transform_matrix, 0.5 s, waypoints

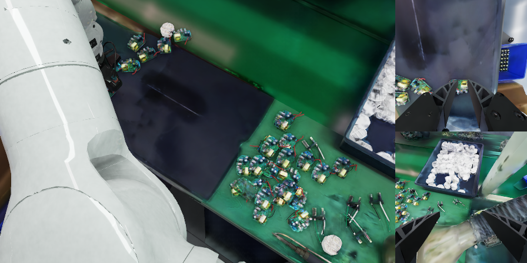R 357 -316 229, 53 14 -83, 25 -97 -1, 89. L 247 576 60, 0 0 -100, -100 4 0, 30. Camera 39 141 805, 31 20 -93, 55 -83 0
right matrix: 0.808 0.247 0.535 0.357 0.202 -0.969 0.141 -0.316 0.553 -0.006 -0.833 0.229; gripper: 0.089
left matrix: -0.044 -0.999 0.004 0.247 -0.999 0.044 -0.002 0.576 0.002 -0.004 -1.000 0.060; gripper: 0.030

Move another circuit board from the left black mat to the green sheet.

left matrix: -0.004 -1.000 0.005 0.242 -1.000 0.004 0.002 0.606 -0.002 -0.005 -1.000 0.054
